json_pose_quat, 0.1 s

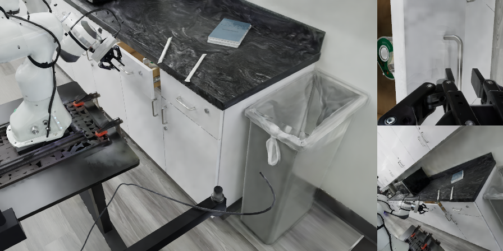R 434 341 -105, 56 -13 -82, -83 -5 -55, 29. Camera -127 -1060 762, 43 63 -65, 82 -57 0
{"arm": {"position": [0.434, 0.341, -0.105], "rotation": [0.157, -0.679, 0.670, -0.255], "gripper": 0.029}}

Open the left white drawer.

{"arm": {"position": [0.453, 0.343, -0.128], "rotation": [0.161, -0.683, 0.665, -0.256], "gripper": 0.030}}
